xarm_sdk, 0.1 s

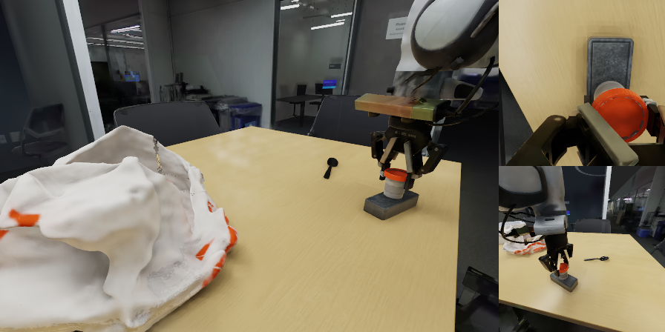R 396 -41 68, 0 0 -100, 100 7 0, 50. Camera 104 450 281, 84 -41 -36, -43 -90 1
arm.set_servo_cartesian([396.1, -41.3, 68.1, 179.9, 0.0, 94.3])
arm.set_gripper_position(486)

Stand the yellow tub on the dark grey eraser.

arm.set_servo_cartesian([394.3, -40.0, 68.6, 180.2, -0.1, 94.2])
arm.set_gripper_position(102)
